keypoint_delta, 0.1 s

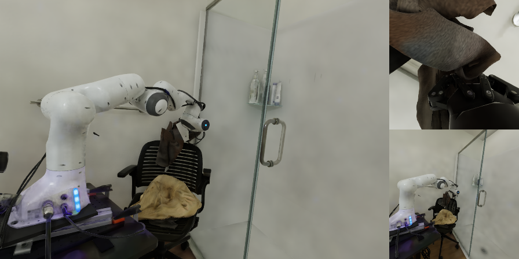R -92 161 1505, -49 12 86, -48 -86 -15, 50. Camera 518, 1 12 99, 100 -7 0

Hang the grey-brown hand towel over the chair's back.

R494527499490473498520524509
